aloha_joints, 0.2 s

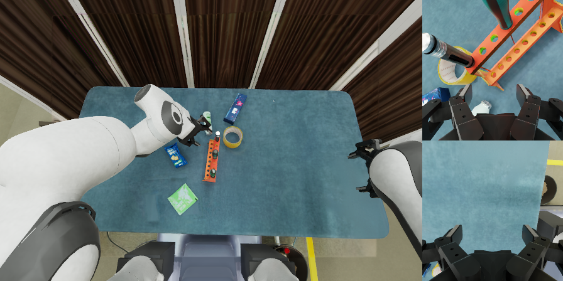R joints -9 -28 -17 -144 -9 117 23, 352 -435 300, 0 0 -100, -100 -3 0, 85. L joints -2 23 -13 -122 -42 138 117, 529 22 99, -9 -52 -85, -62 70 -35, 62. Camera 242 -18 848, 34 1 -94, 2 -100 0
[-0.033, 0.396, -0.232, -2.133, -0.738, 2.416, 2.049, 0.74, -0.155, -0.488, -0.303, -2.522, -0.163, 2.046, 0.409, 1.00]

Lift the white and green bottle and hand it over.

[-0.139, 0.497, -0.159, -1.988, -0.499, 2.479, 1.959, 0.74, -0.155, -0.488, -0.303, -2.522, -0.163, 2.046, 0.409, 1.00]
